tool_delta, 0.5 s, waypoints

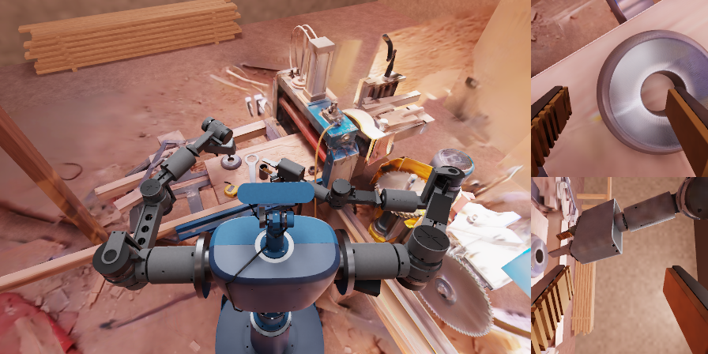R 2 792 735, -83 0 56, 0 -100 -1, 46. L -192 931 934, 4 92 40, 99 1 -12, 50. Camera 992, 0 76 65, 100 0 0

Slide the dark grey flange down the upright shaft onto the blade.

R500500500500500500498 L499500510500500500502
